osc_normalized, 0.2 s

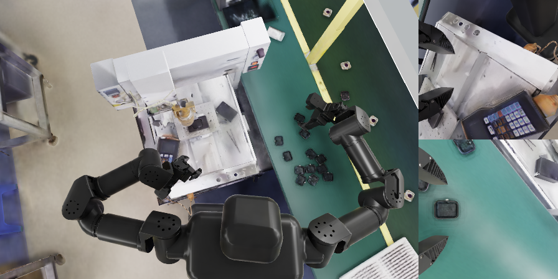R 509 -315 39, 19 38 -91, 89 -46 -1, 84. L 267 181 78, 28 -27 -92, 66 75 -2, 60. Camera 139 101 1267, 20 1 -98, 3 -100 -1

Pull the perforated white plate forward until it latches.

[0.000, 0.000, 0.000, 0.000, 0.000, 0.000, -0.79, -0.096, 0.071, 0.008, 0.056, 0.031, -0.023, -0.28]
